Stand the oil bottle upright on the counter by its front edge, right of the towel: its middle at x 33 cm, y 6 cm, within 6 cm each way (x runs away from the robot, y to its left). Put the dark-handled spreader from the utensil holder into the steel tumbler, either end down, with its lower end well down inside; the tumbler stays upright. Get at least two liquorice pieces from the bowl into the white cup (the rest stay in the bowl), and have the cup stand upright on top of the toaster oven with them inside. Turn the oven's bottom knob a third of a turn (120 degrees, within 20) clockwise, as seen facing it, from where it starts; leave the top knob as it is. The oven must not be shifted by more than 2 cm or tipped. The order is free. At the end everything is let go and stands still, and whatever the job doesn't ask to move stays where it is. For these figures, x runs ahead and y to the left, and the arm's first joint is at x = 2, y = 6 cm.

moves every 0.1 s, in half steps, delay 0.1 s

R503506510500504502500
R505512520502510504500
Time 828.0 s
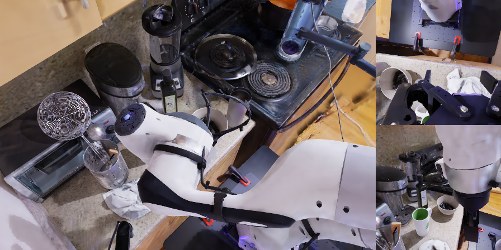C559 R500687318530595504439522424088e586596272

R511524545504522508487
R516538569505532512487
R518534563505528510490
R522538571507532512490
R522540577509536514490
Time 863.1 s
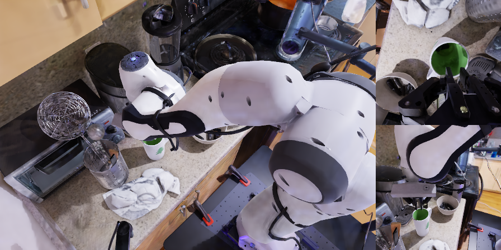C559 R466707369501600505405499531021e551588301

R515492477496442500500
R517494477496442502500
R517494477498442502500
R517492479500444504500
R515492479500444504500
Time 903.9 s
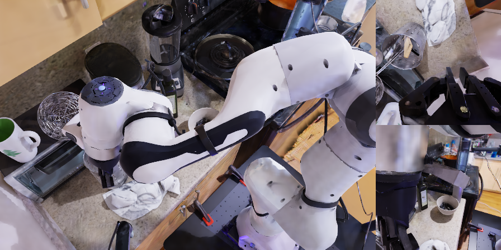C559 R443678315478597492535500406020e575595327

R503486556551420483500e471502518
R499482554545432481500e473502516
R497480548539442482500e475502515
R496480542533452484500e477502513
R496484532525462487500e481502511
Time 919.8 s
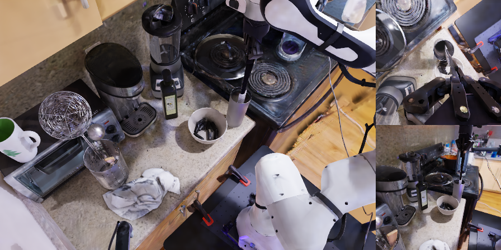C559 R547662405503600496511496401006e623627328

R496596504510500503494
R496590504512500503494
R496566502512500503494
R496556502510500503494
R496546504510500503494
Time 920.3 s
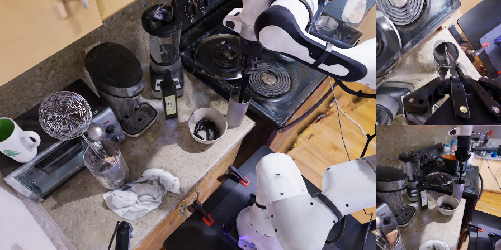C559 R546677404503600496511496401006e627632327

R496544506510500503494
R496542506510500503494
R496534506510500503494
R496528506512500503494
R498526506512500503494
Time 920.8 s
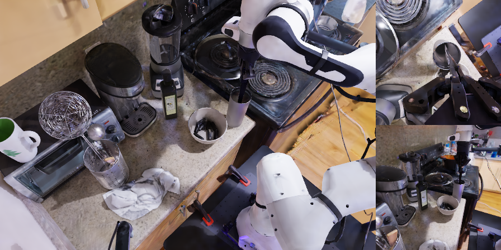C559 R546683404503600496511495401006e628634327

R498526506510500503494
R498526506510500503495
R496524506510500503494
R496522506510500503495
R496516506510500503494
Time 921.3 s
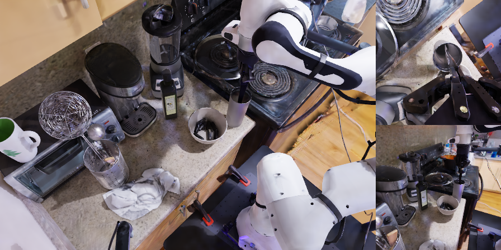C559 R547686404503600496511496401006e629635326

R496512508510500503494
R496510508510500503495
R496510508510500503494
R496508504508500504494
R498506500506500504495
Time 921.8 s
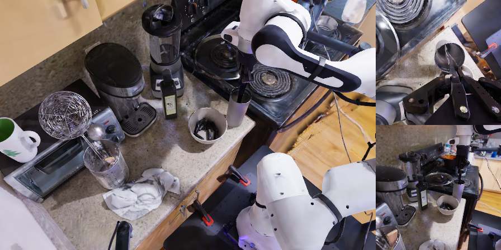C559 R546688405503600499511498401006e630636326

hold
hold
hold
hold
hold
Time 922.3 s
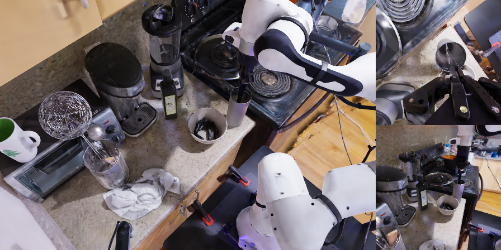C559 R546688405501600501511501401006e631638325

hold
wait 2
R502502500498500498522
R502502500498500498522
R502502500498500498521
R500496502500500500511
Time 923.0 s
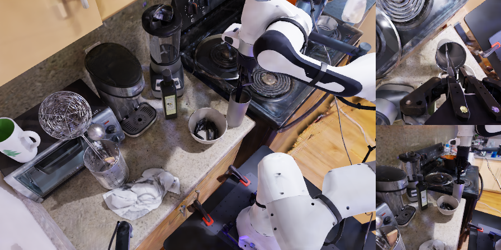C559 R546689405501600501511501401022e631639325

R500492504
R500492504
R500492504
R500492504
R500492504
R500492502
R500494502
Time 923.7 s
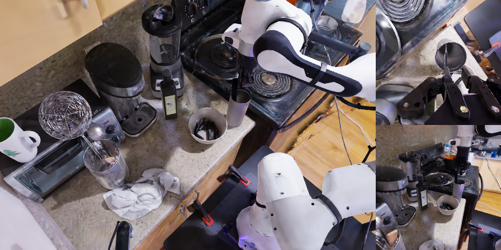C559 R546689405501600501511501401028e631639325

hold
R500486500
R500476498
R492452498498502500500
R486434497
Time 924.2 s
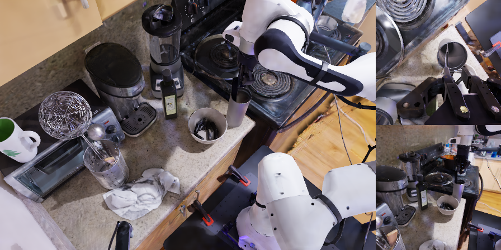C559 R546686406500600503511503401028e631638325

R458440496494508504508
R432452496494514506508
R428470496492516506506
R414484499492518508510
R408492501493518510510
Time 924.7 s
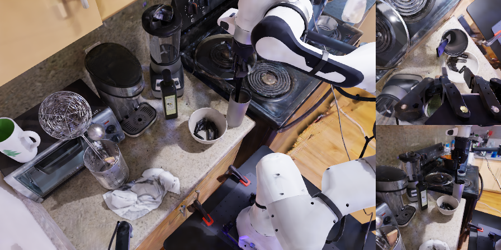C559 R537677407496600504505505400038e627634328

R402500503493520512507
R426504502493516510500
R424506502493518510509
R420504502493520512509
R408504505493522514507
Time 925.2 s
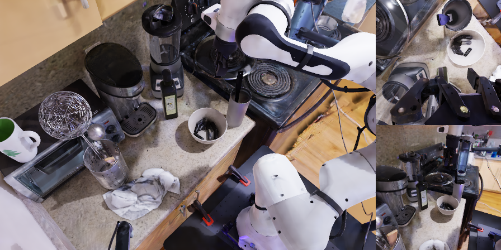C559 R522676408489599506494505400052e622631335

R428506502493516510500
R424506502493516510505
R418504505493518510505
R406504505493522512500
R426506504492516508500
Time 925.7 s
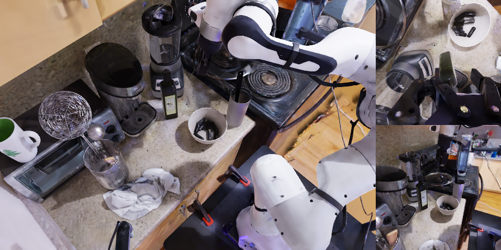C559 R507675410481598508483504401060e618630340

R430506504492516508500
R436506504494516508500
R438504505494516508500
R446506503494514506500
R452506503494512504500
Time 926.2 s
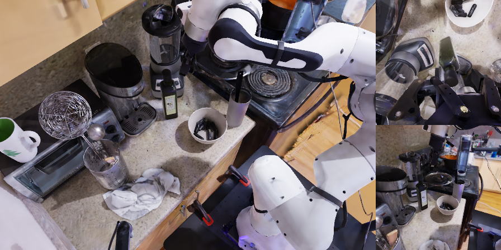C559 R495675411476597509474503403060e612628345

R462508504494510502500
R470508504494508502500
R474508503494506502500
R476508501494506502500
R476508501494506502500
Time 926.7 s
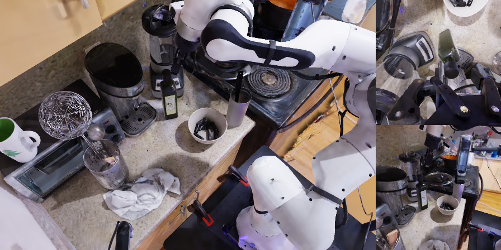C559 R489675412473596510470502405060e609626347

R474508501494506502500
R476508501494506502500
R482508501496506500500
R488508501496504500500
R492508500
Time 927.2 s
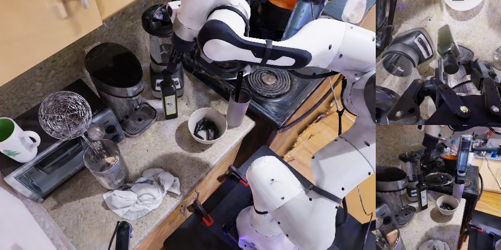C559 R486675412472595510468501405060e608626348

R494510500
R496510500
R496508498
R496504496
R496502496
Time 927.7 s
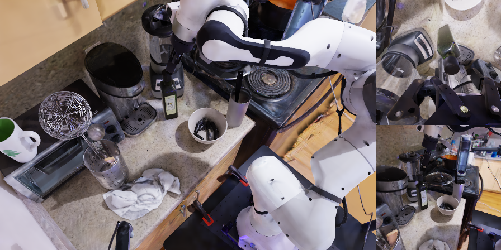C559 R485676412472595510467500406060e607625348

hold
hold
hold
hold
hold
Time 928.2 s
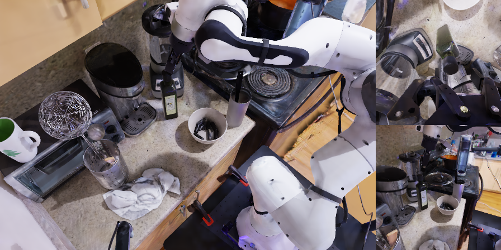C559 R485676412472596509467499406060e606625348

R498508502
R494514502
R484532505
R476544507
R480538507
R482540507
R486536509
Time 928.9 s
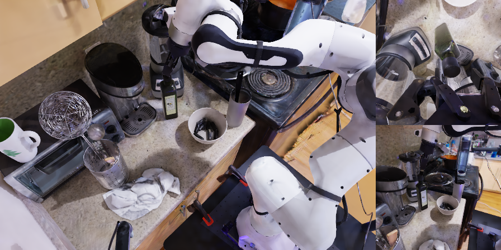C559 R482681412471596507467497406060e605625350

R491536511506500498500
R493534510506500498500
R492530508506500498500
R494526506506500498500
R494524506508500498500
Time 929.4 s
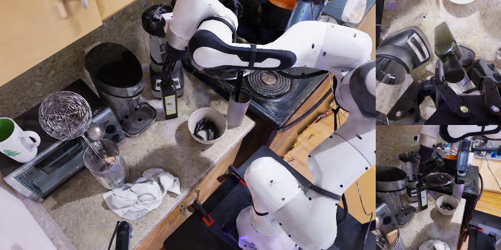C559 R480687413472596506467496406060e603626352

R496520504508500498500
R496520504508498498500
R498522504506498498500
R498518504506498498500
R500514502506500498500
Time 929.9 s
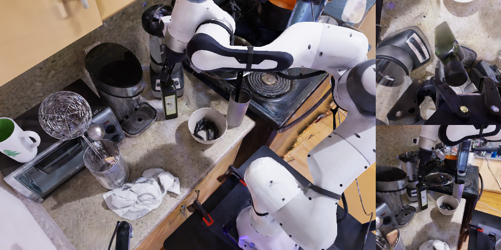C559 R479690413472596506467496406060e602627353

R500508502508500500500
R500506502508500500500
R500506502508498498460
R502506502506498498460
R502506500504498498460
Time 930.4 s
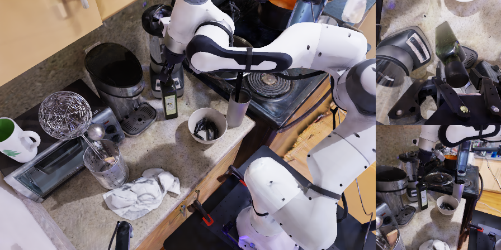C559 R479691414472596507467497406052e602627353

R500502500504500500460
R500502500502500500463
R502502500502500500463
R502502500500500500463
hold
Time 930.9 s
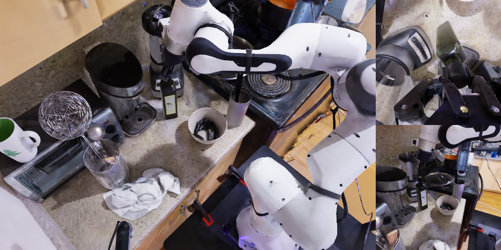C559 R478691414473596509467499406037e602627353

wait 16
R504496496
R504492496
R505480490
R507468484
R510458463
R511448445
R508448421
R501448406
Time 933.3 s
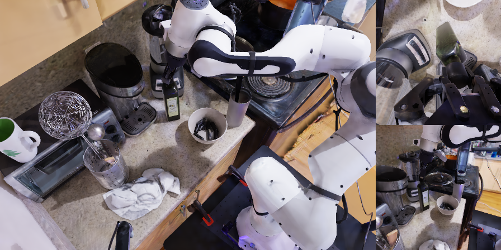C559 R481691410474596509467500406037e604626351

R497450414
R495456408496500506490
R495460406496500506490
R493462408496500506490
R495462404496500508490
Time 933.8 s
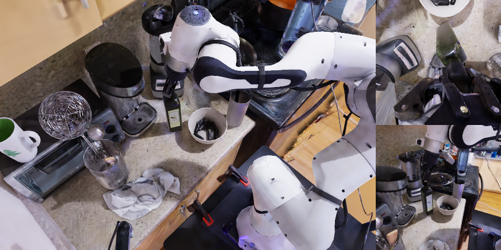C559 R482689395476596511467502406037e609625345

R496462400496500508490
R497462408494500508490
R507462407494500508490
R515462407494502508490
R518462419494502508490
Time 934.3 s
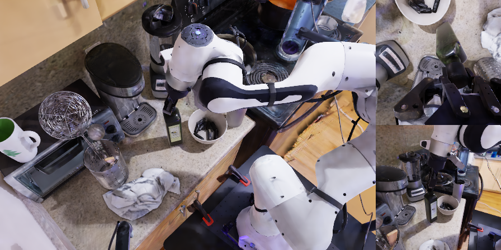C559 R483689378476596511468502405037e614625340

R532462422494502506490
R544464423494500506490
R544462431494500506490
R552464431494500508490
R554466433494500508490
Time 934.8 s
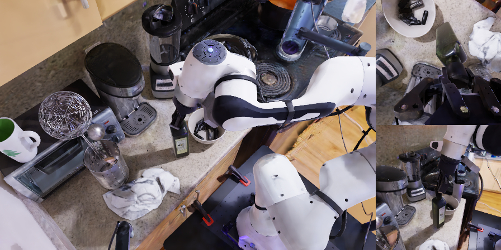C559 R490689366476596511467502406037e622629332

R551468439494500508490
R543474446494500508490
R535478452494498508490
R528480458494498506490
R516476469494498506490
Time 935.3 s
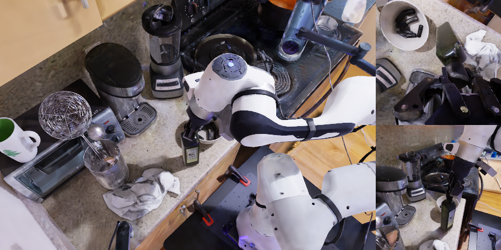C559 R500690357475596511466502406037e631637323

R511478475494496506490
R505482482494496506490
R503484486494496506490
R503488486496496504490
R503494488496496504490
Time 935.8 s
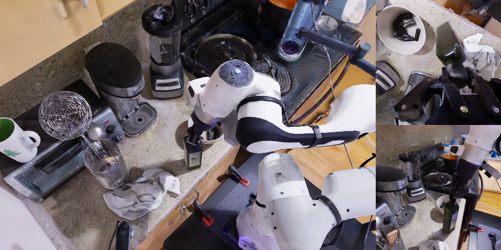C559 R502691355474596511466502406037e634641320

R501498488496496504490
R501500490496496502490
R499500490496496502490
R497502490496496502490
R497502490496496502490
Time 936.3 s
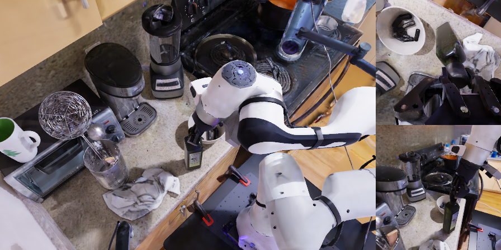C559 R502691355473596511465501406037e635642319

R497502490496496502490
R497502490496496502490
R497502490496496502490
R497502490496496502490
R497502490496496502490
R499502490
R499502490
R500502492
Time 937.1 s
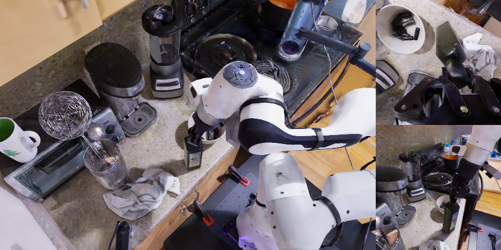C559 R502691354472595511467501406037e635643318

R500502492
R500502492
R500502496
hold
hold
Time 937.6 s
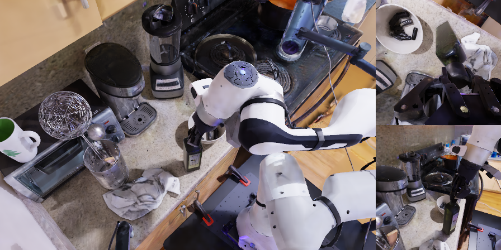C559 R502691353472595510467500406037e635643318

hold
R502502500498500498533
R502502500498500498533
R502502500498500498533
R502498506502500498525
R500494508504500498515
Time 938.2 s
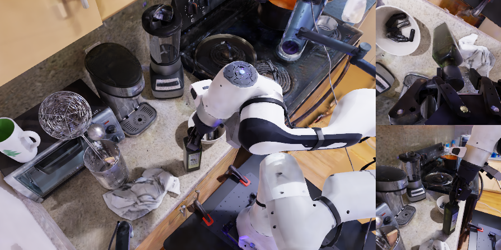C559 R502692352472596507467497406059e635643318

R500492508504500498506
R500492508
R500492508
R500492508
R500494508
R500496506
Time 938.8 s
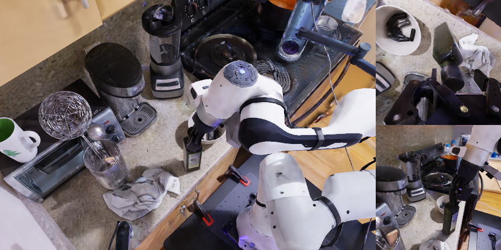C559 R502691353472596508467498406070e635643318

R500498504
hold
R500492502
R500484500
R502462500
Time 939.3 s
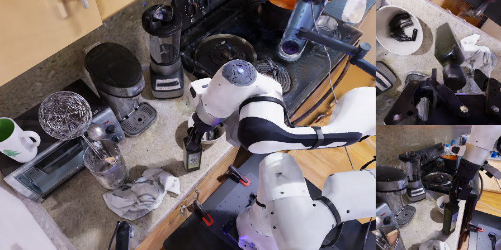C559 R502691353473596509467500406070e635642318

R502444496
R502426494
R504414494
R504408494
R506406494
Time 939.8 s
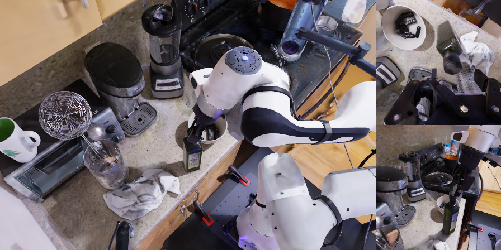C559 R503679354473596510467501406070e634640319

R504424494
R504442496
R502468498
R502486498
R502498496
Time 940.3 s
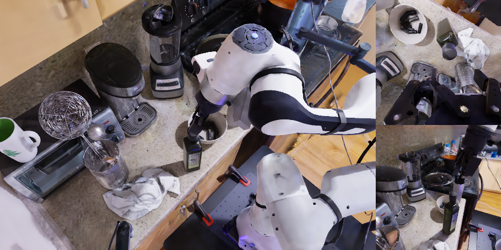C559 R503666353472596510467501406070e632638321

R502502496
R502502494
hold
hold
hold
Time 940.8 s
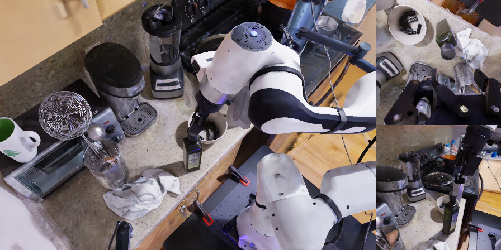C559 R503666353473596509467500406070e632637321

hold
hold
hold
hold
hold
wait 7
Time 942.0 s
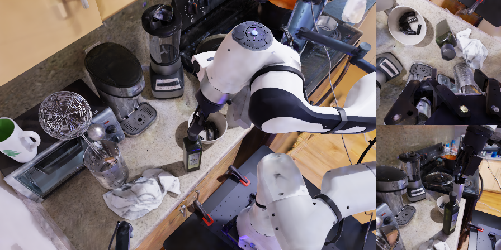C559 R504666353473596509467499406070e632637321

done
